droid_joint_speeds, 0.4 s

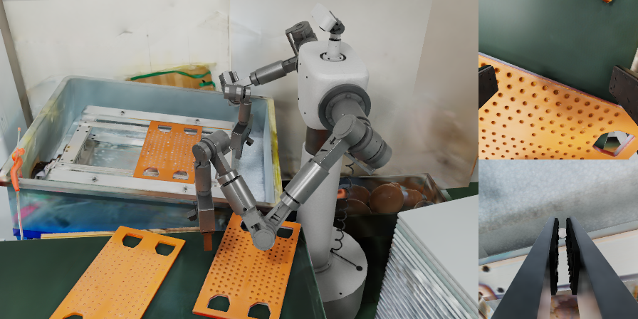R joints 154 -80 -147 -110 65 129 -73, 309 -203 -52, 10 -10 -99, 42 91 -5, 5. L joints -132 -76 114 -112 -44 140 -48, 478 429 80, -1 -1 -100, 4 -100 1, 94. Camera 504 1620 1180, -9 -82 -56, -99 11 0

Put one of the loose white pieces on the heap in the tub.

[-0.25, -0.03, -0.45, 0.33, -0.48, -0.42, -0.80, 1.00, 0.00, 0.00, 0.00, 0.00, 0.00, 0.00, 0.00, 0.00]
